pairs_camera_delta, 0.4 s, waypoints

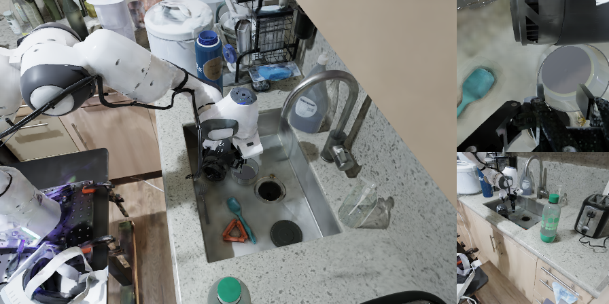R 47 48 1079, 2 57 82, 42 -75 52, 40. Camera 822, 0 -62 -79

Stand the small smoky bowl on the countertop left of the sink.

position x=-6 y=+52 z=+38 rotation rx=+0.5 ry=+0.7 rz=-0.5
